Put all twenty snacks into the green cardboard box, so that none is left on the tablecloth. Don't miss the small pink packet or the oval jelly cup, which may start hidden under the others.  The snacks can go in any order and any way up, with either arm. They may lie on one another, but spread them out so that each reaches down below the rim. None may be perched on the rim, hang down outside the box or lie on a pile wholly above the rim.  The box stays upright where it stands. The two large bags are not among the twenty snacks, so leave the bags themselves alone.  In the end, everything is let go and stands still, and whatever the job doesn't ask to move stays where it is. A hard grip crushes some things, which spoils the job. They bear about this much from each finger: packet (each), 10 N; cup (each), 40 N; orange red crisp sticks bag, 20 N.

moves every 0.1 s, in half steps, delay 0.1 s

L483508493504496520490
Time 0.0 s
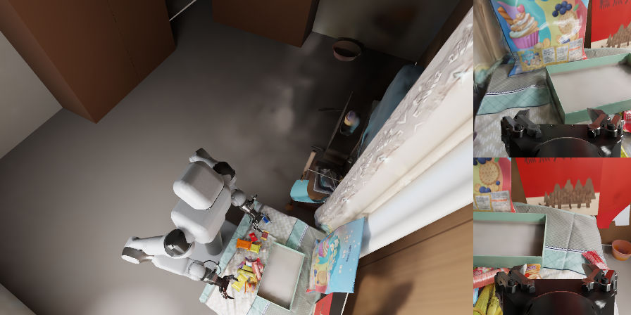C557 R503925286576558470464499407088e365849332 L555923378566556451439502421088e440850470

L465518485507492539490
L452510467505490543493
L437518459505488543500e546538498
L425522454505488543500e633532558
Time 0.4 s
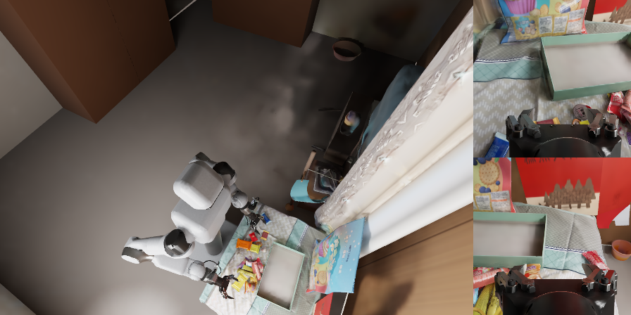C557 R503925286576558470464499407088e365849332 L546929375550576459446491416079e443855467

L417528452509494543500
L411536453517492543500e663556512
L410536451519490544500e620572458
L421548454524488544500
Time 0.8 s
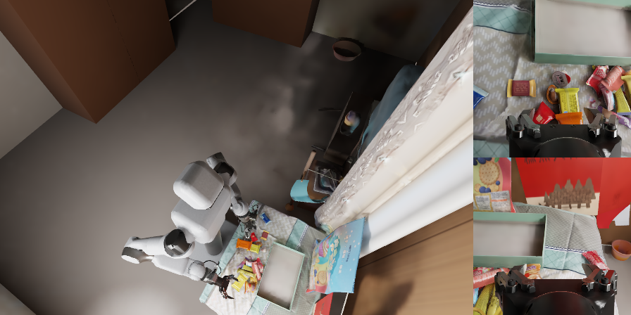C557 R503925286576558470464499407088e365849332 L528936368527592471460483410079e468863470

L436558457526486540500
L457564466526486531500e532566394
L475568479524488523500
L491558491517494511500
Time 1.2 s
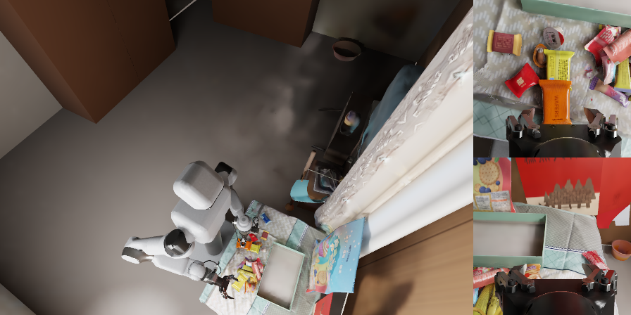C557 R503925286576558470464499407088e365849332 L514948361501599489475489404079e480877453

L525550516516504496500e611488495
L496534502509502500500e557496488
L505522504511502499500
L501510502506502499500
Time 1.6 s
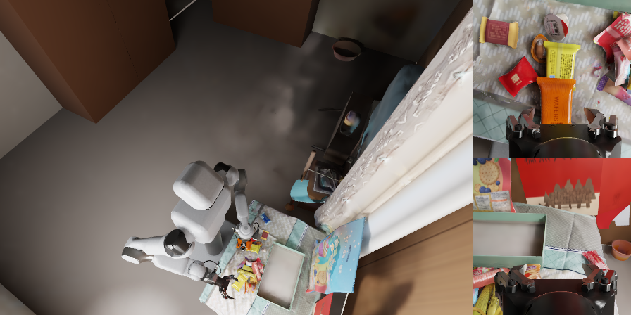C557 R503925286576558470464499407088e365849332 L515957361499600498476498403079e503877452

L503504501
hold
hold
hold
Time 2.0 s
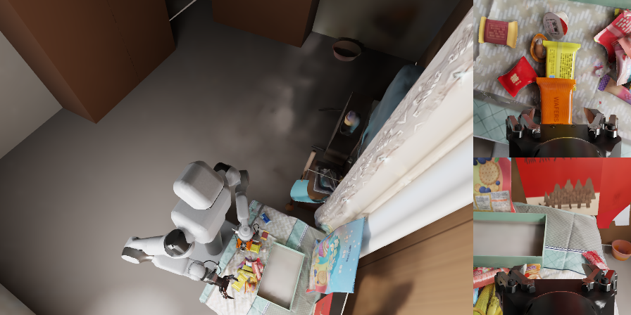C557 R503925286576558470464499407088e365849332 L515957361500600500475500403079e506876450

L498506505500502500500
L497510506500504500500
L495510507e526490506
L494512506e531488504
L502514504
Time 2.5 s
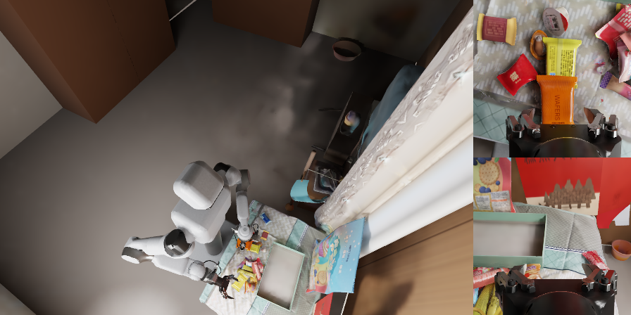C557 R503925286576558470464499407088e365849332 L514959362500600500474500403079e508876451

L501516502
L501516502
L500514500e521494498
L499512498e528492496
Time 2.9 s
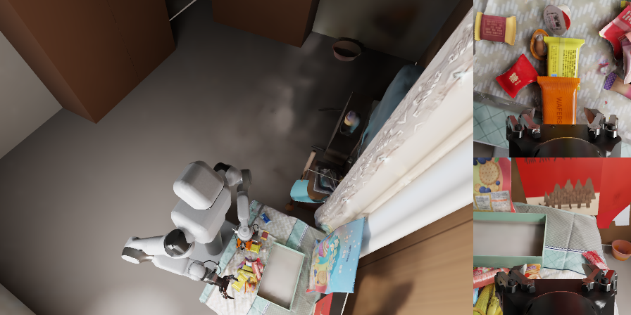C557 R503925286576558470464499407088e365849332 L514962362500600500474500403079e510875451

L503508501
L501508502
L500506500
L500506500e521494498
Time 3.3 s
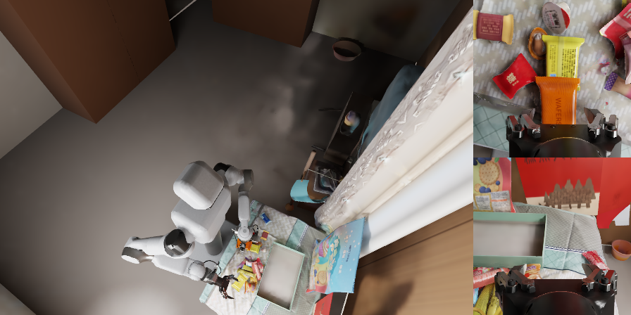C557 R503925286576558470464499407088e365849332 L514964362500600500474500404079e514874451

L500506500e526492497
L504506503
L500500500
hold
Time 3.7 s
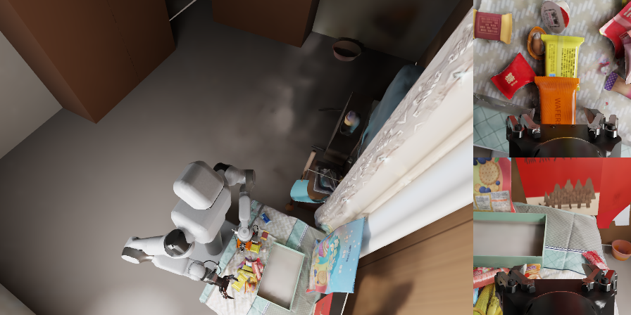C557 R503925286576558470464499407088e365849332 L514964362500600500473500404079e516873450

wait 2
L500498500500500500495
L500496500501502502495
L499496498500502500495
L502496499500500500495e511496499
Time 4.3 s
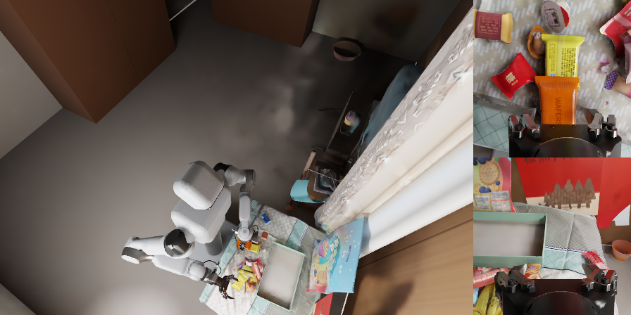C557 R503925286576558470464499407088e365849332 L514964362500600500473500404074e517873450

L499498498500500500495e511496499
L502498499500502500495
L500500500500500500495
L500500500500500500495
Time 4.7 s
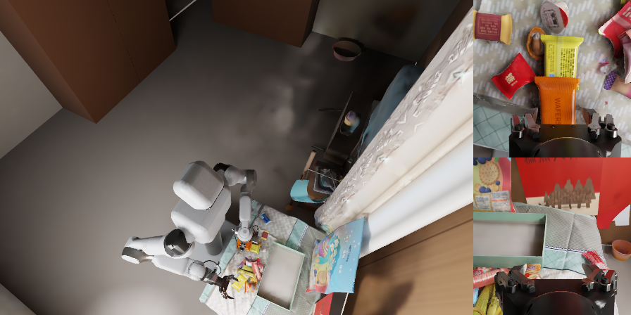C557 R503925286576558470464499407088e365849332 L514964362500600500473500404068e518872450

L500500500500500500495
L500500500500500500495
hold
hold
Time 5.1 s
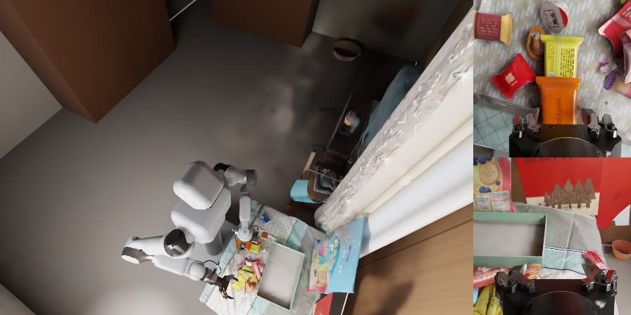C557 R503925286576558470464499407088e365849332 L514964362500600500473500404064e518872450

L500478500
L501454502
L506420494
L513400491e591452496
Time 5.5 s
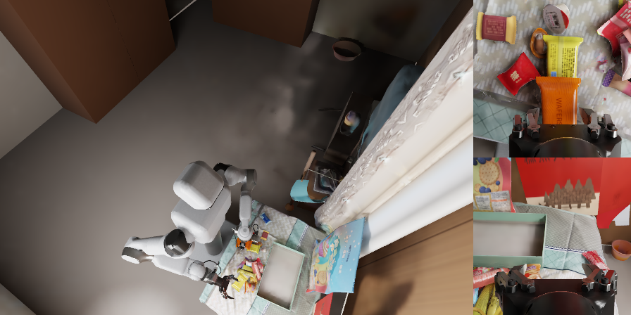C557 R503925286576558470464499407088e365849332 L514958363499600502473501404064e521871450

L548408474495502498500e627432482
L589428470495510496500
L561462478498504496500
L523486492e525482491
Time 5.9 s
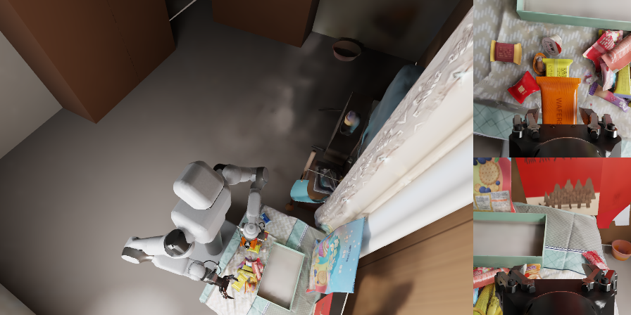C557 R503925286576558470464499407088e365849332 L522942359499600499471499404064e536862448

hold
hold
hold
hold
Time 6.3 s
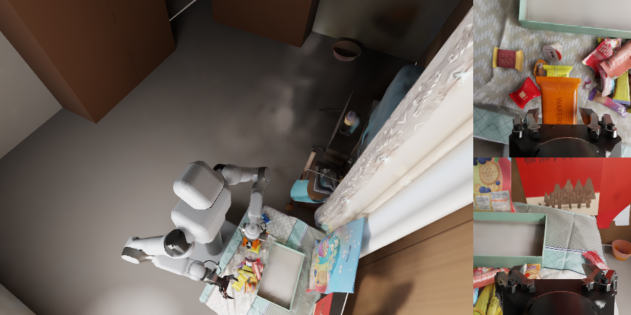C557 R503925286576558470464499407088e365849332 L524941358500600499471499404064e540860447

L528500489498504501500
L555498480
L601498468498502496500
L622498457499504498500e560458463
L635498452499504498500e567450452
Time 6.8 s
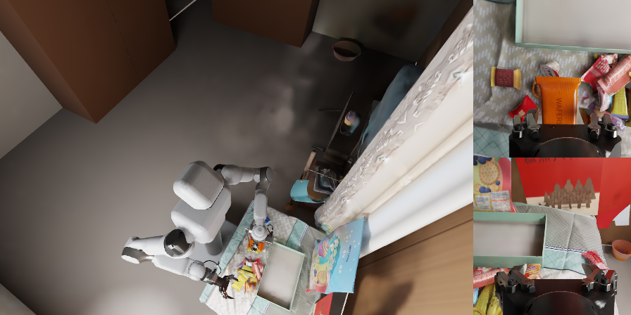C557 R503925286576558470464499407088e365849332 L536941354498600498467498405064e544857444

L644498454500504496500
L636500456501504497500
L633500456
L635498455501502497500e544460431
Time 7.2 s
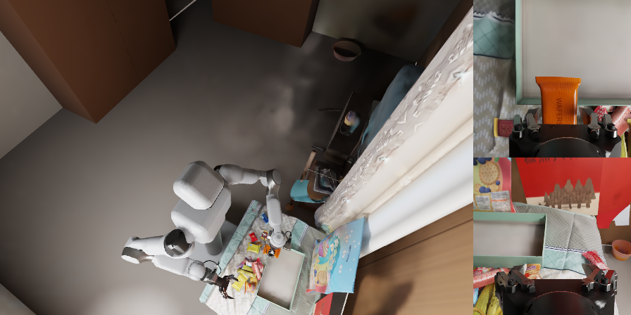C557 R503925286576558470464499407088e365849332 L562941344499600498463498407064e554850434

L635498455504504498500e547454423
L633518460505504497500
L622542461504502498500
L577572483
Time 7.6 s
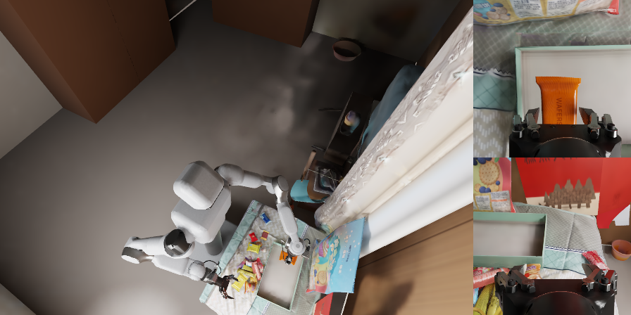C557 R503925286576558470464499407088e365849332 L587943334499600498460498408064e561844419

L548584501505500497500
L516576509
L508552511
L506530506
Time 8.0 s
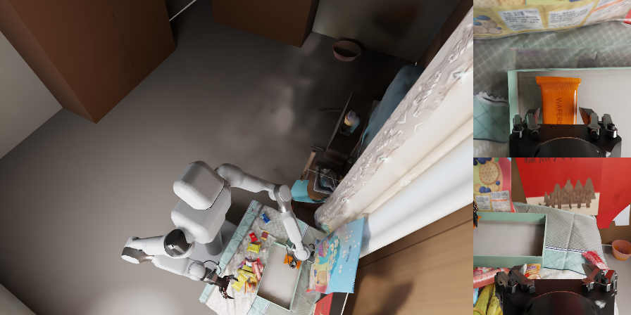C557 R503925286576558470464499407088e365849332 L595958332499600499460499409064e563840406

L497524504
L498516501502500499513e506486486
L498508501500500500513e509480486
L504500503501502497509
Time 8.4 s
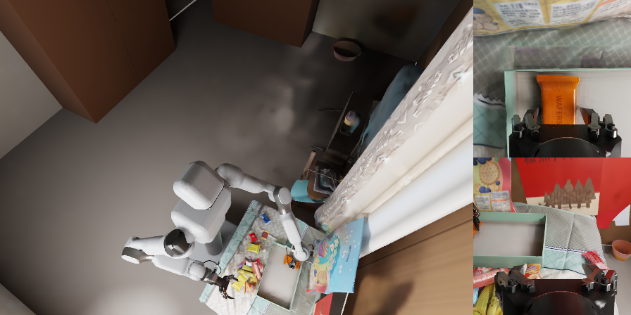C557 R503925286576558470464499407088e365849332 L594962333499600499460499408070e562840403

L504498503
hold
hold
hold
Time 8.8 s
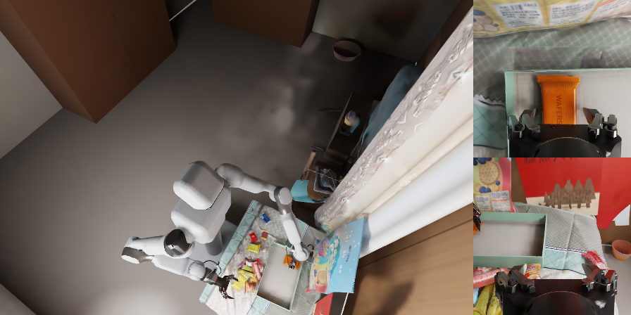C557 R503925286576558470464499407088e365849332 L595962333500600500460500408076e563838403

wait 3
L500486500
L500470500
L496436497
L493410495e527446533
L454408504496498502500e524448557
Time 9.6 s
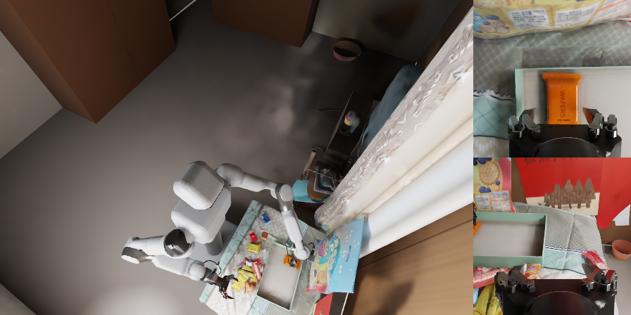C557 R503925286576558470464499407088e365849332 L595953334500600501460501408076e565835408

L418422521
L379460533496500502500
L369484532
L361500541499502503500e481530565
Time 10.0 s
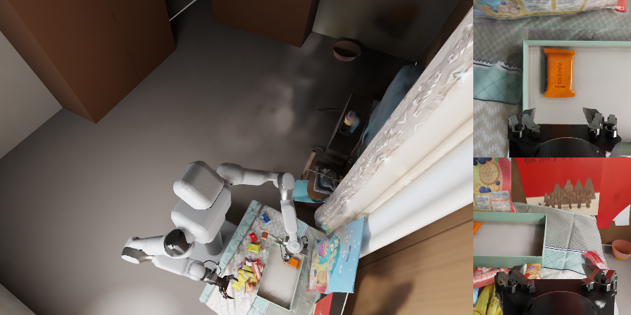C557 R503925286576558470464499407088e365849332 L580941340501600499463500407076e568828421

L360504544500500504500e478538560
L360502539
L367498540499498503500
L366510543
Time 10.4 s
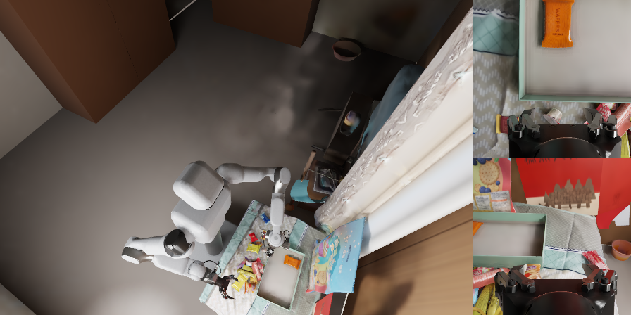C557 R503925286576558470464499407088e365849332 L555941348501600499465500406076e564833432

L364520544
L396546535502500504500
L431568524
L466562509
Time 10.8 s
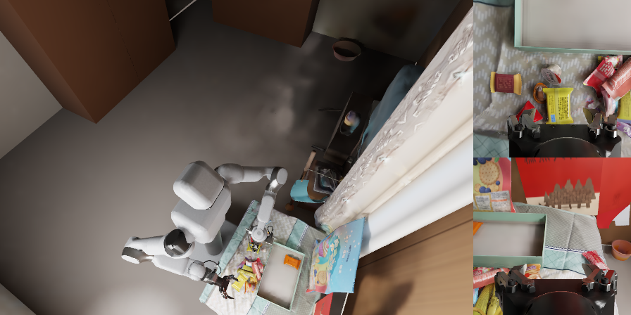C557 R503925286576558470464499407088e365849332 L534947355501600499466500406076e561838435

L483548507
L496532500
L494524501
L495512498
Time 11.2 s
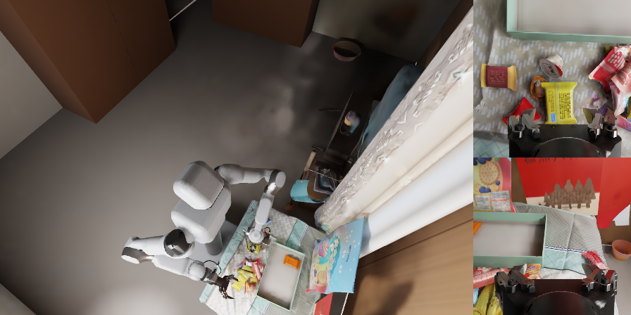C557 R503925286576558470464499407088e365849332 L531955357500600500466500406076e559843434

L495504498
L495502498
L495502498
L495502498
L495502498
L495502498
